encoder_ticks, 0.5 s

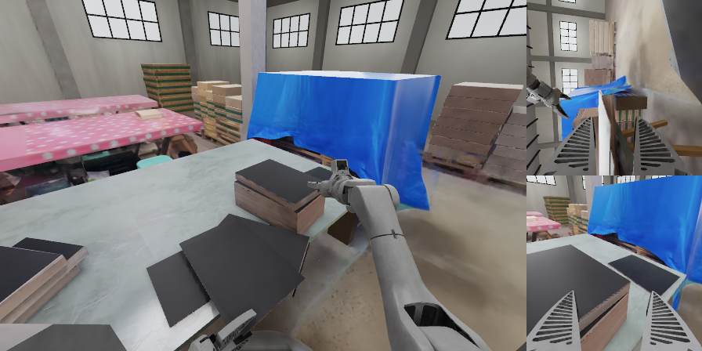R joints -67 -1 0 -103 -1 -55 0, 520 -244 227, 90 -3 -43, -2 -100 3, 119. L joints 115 51 31 -102 70 -6 30, 83 53 35, 67 -71 -20, -15 14 -98, 69. Base. Camera -236 25 665, 88 -2 -47, -1 -100 1
1281,2040,2048,876,2036,1419,2044,119,3361,2631,2397,890,2842,1977,2386,69,0,0,2048

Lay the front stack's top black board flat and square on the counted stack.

1281,2040,2048,876,2036,1419,2044,119,3266,2594,2454,1100,2918,1884,2661,34,0,0,2048
